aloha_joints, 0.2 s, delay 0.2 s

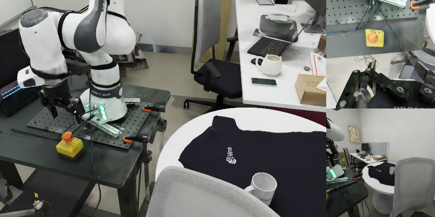R joints -90 -38 1 -169 2 128 6, 9 -289 313, 1 6 -100, 100 -10 1, 88. Camera 517 -877 907, -24 76 -61, 95 31 0
[-1.563, -0.669, 0.009, -2.946, 0.026, 2.228, 0.100, 1.00]

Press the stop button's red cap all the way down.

[-1.642, -0.637, 0.003, -2.951, 0.011, 2.254, 0.096, 1.00]
